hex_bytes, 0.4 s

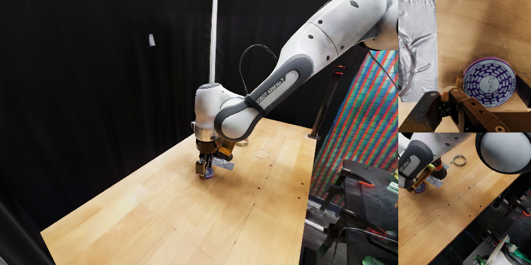R 32 451 496, 0 100 0, -40 0 -92, 67. Camera 460, 0 48 88, 100 -1 0

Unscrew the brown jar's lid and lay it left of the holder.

7FF800806800800800000
